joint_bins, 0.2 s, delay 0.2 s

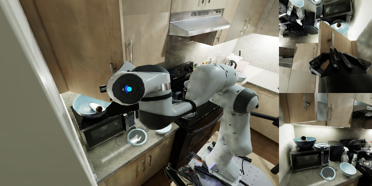R joints 34 17 42 -68 -73 80 85, 470 461 723, 79 -35 -50, 39 92 -3, 13. Camera 0 730 1061, 60 -55 -58, -67 -74 0

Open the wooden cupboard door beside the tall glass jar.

128 128 128 128 127 128 128 1
